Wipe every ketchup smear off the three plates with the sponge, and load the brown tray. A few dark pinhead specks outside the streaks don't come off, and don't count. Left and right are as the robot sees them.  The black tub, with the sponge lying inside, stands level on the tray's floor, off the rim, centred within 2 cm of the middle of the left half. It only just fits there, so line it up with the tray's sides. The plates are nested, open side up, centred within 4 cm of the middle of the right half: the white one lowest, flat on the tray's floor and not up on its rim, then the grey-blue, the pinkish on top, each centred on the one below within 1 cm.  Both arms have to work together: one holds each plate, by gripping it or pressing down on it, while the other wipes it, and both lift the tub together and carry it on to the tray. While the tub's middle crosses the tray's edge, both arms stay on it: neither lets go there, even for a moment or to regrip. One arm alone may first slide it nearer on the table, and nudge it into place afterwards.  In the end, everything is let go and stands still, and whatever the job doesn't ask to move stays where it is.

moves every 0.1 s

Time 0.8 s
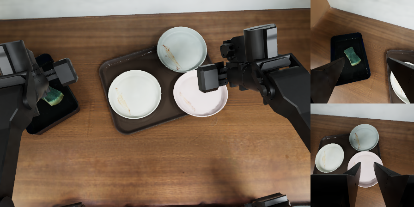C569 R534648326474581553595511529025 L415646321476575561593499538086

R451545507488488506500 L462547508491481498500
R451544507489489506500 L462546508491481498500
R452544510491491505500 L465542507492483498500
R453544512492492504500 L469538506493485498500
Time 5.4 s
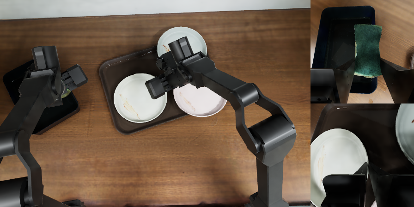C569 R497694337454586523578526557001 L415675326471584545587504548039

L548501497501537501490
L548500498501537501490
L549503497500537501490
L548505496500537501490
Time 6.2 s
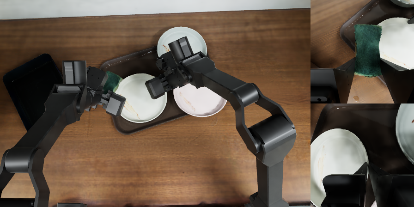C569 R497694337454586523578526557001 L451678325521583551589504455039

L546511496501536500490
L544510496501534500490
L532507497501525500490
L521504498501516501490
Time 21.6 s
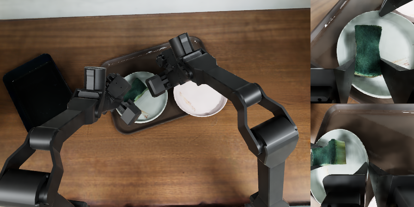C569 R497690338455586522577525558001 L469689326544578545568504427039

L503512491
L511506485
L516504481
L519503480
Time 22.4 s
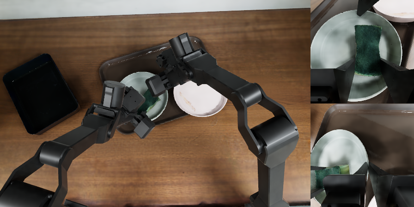C569 R497690338455586522577526558001 L480690316544577546568505427039

L499489507
L486490519
L476495526
L474502522
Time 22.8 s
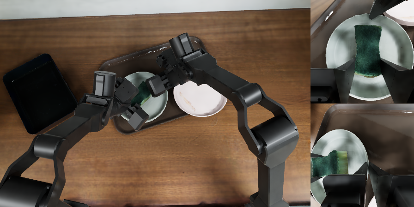C569 R497690338455586522577526558001 L474688323544578545569504427039

L478505517
L488510504
L496511495
L508508485
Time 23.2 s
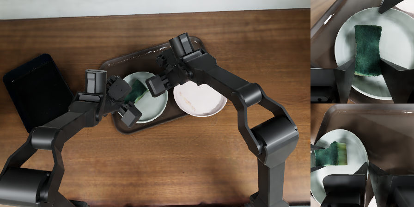C569 R497690338455586522577526558001 L470691325544577546568505427039

L514504480
L520503478
L521504479
L519504483
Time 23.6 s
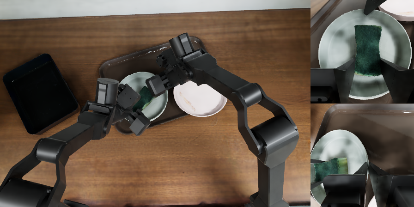C569 R497690338455586522577525558001 L476690319544577547568506427039

L517503486
L509494497
L502486505
L495475507
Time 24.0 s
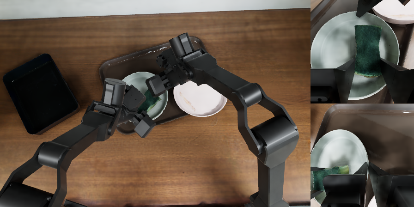C569 R497690338455586522577525558001 L480688317544578545568504427039

L490466505
R499500500500500501499 L474474494499496501490
R500500500500500503499 L460484484497492503490
R498499500499499506499 L450491476496490504490
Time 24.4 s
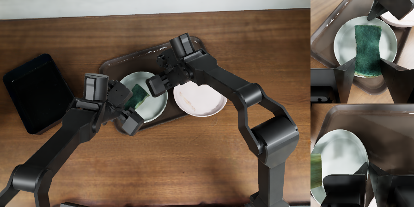C569 R497690338452585522576527559001 L469678314539580546573504432039

R498500499497500507499 L445490475496489504490
R499500499498500505499 L447490476496490504490
R499500499499500503499 L451491477496491504490
L466494483497494503490
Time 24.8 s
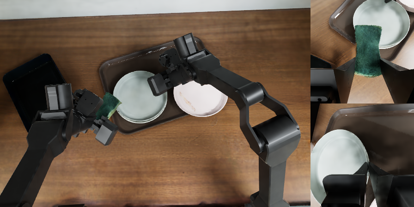C569 R496690338447582521575533558001 L448674304528584546581505442039

L478496489498496502490
L491498495
L497499499
hold
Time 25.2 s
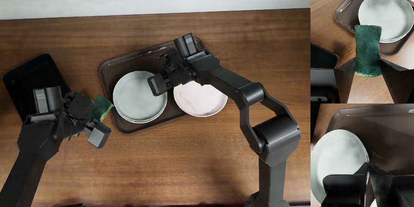C569 R496690338447582521575534558001 L445673302526585546583505444039

hold
hold
R500501500500500500525
R500500500500500500525
R500500500500500500519
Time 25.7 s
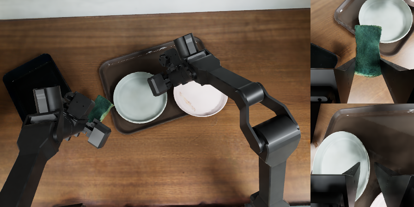C569 R496690338447582521574534558027 L445673302526585546583505444039

hold
hold
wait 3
R500488500
R500476500
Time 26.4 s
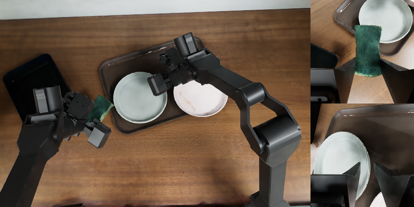C569 R496688338447582520574534558026 L445673302526585546583505444039

R508467500499500499500
R516465500498501498500
R538478500495501495500
R554490500492501493500
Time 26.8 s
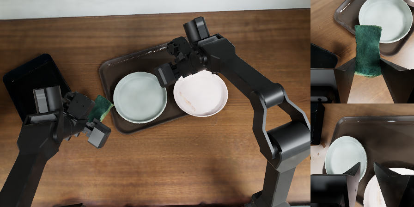C569 R506677338451586517577533555026 L445673302526585546583505444039

R565500501490502491500
R566501501491502491500
R566504500491501492500
R565507500491501492500
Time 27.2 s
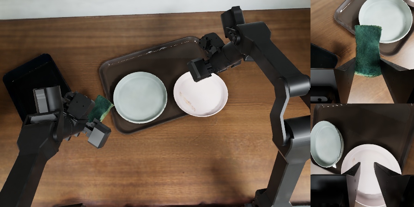C569 R533677338461592506581531549026 L445673302526585546583505444039

R561508501492501493500
R558508501493501493500
R542506500495500495500
R527504500497500497500
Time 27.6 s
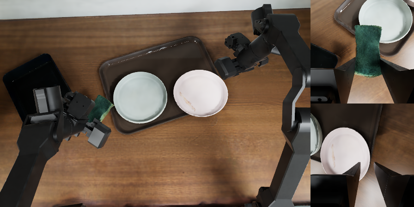C569 R553680338469595498584529546026 L445673302526585546583505444039

R511502500
R504501500
hold
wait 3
R496510501499500499500
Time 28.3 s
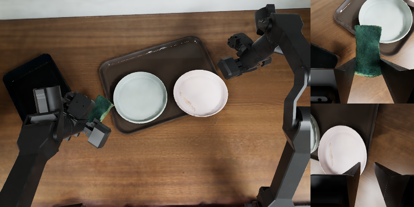C569 R554681339469595497584529545026 L445673302526585546583505444039

R494520502498500499500
R492525501
R492524500
R493519500
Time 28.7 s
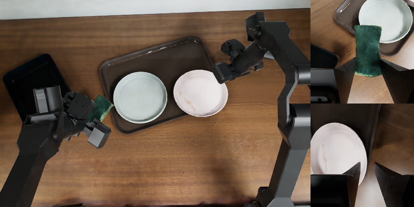C569 R551690339470595496584529545026 L445673302526585546583505444039

R495517500
R497509500
R499503500
hold
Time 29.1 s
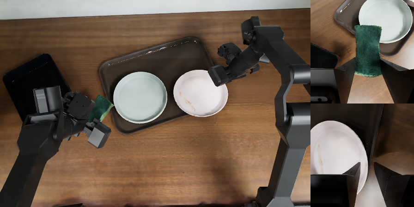C569 R550693339470595496584529545026 L445673302526585546583505444039

hold
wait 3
R500500500500500500474
R500500499500500500474
R500500500500500500488
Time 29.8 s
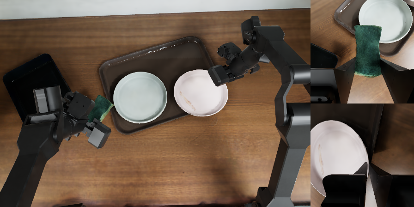C569 R550693338470595496584529545001 L445673302526585546583505444039

hold
hold
hold
hold
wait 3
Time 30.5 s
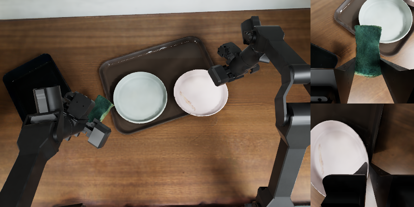C569 R550693339470595496584529545001 L445673302526585546583505444039

R497486499502500502499
R495471499505500503499
R492467500507500505499
R491472501508500506499
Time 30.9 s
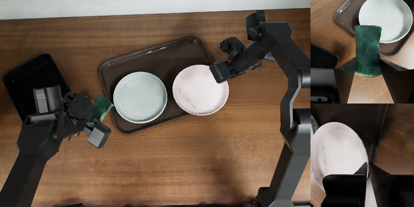C569 R548683339465594502583530547001 L445673302526585546583505444039

R494486500505500504499
R497495500
hold
hold
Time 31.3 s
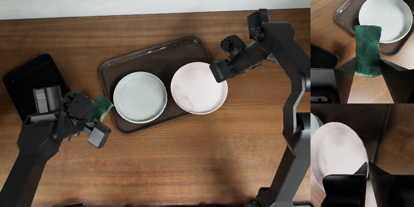C569 R547681339463593505582530548001 L445673302526585546583505444039

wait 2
R489499500500499500499
R477500500500497500499
R457500501500494501499
R443500501499493502499
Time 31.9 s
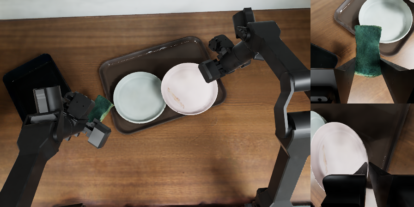C569 R535681339463593503580531552001 L445673302526585546583505444039

R436500500499492501499
R436500500499492501499
R437500500500492500499
R438501500501493499499
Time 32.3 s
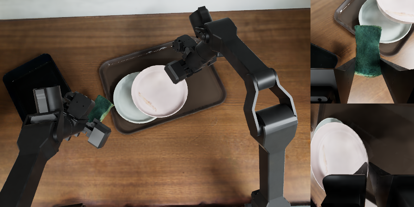C569 R510681339462592498573531561001 L445673302526585546583505444039

R448502501501494499499
R458504501501495499499
R479511501501497498499 L509502507502502499490
R491516500 L518504514503504498490
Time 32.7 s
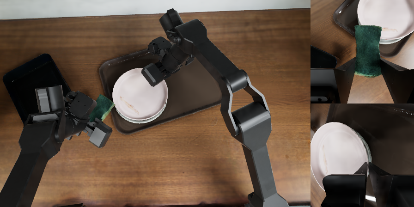C569 R496684338464593497570529566001 L447674304527584546582505442039

R499516500501500498499 L534507526505509496490
R500515500 L545509535506512495490
R500508501 L548509537506512494490
R500502500 L546509534506511495490
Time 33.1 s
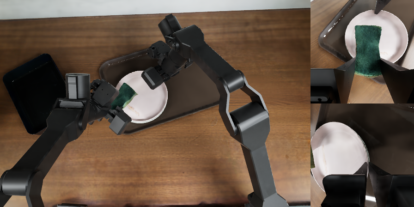C569 R496689339465594498570527566001 L464678317540579547572505431039

L532506525504508496490
L521504516503506498490
L508501508
L504500503
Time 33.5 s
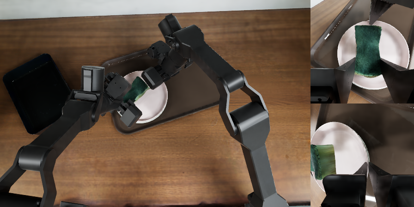C569 R496689339465594498570527566001 L471680323545576547568505427039

hold
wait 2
L498507507
L496515513499499501490
L495519512
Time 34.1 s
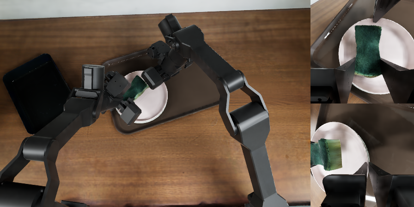C569 R496689339465594498570527566001 L470684326545576547568505427039

L496520507499500501490
L499516499
L503513491
L510507485
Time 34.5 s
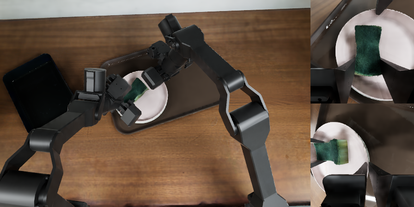C569 R496689339466594498570527566001 L470689325544576547568506427039

L515504481
L519503478
L519503479
L517503482
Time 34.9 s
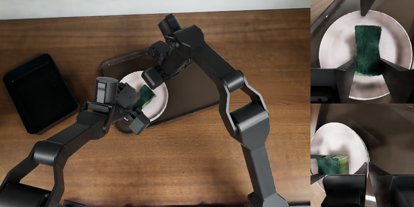C569 R496689339466594498570527566001 L477688318544576548568507427039

L515504485
L506497497
L499490507
L487490519
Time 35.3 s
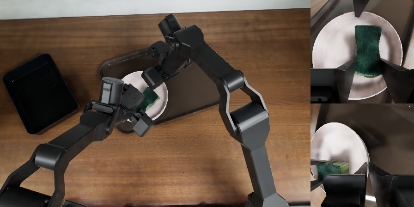C569 R496689339466594498570527566001 L479687318544577546568505427039

L477494526
L475501523
L479505517
L489509505
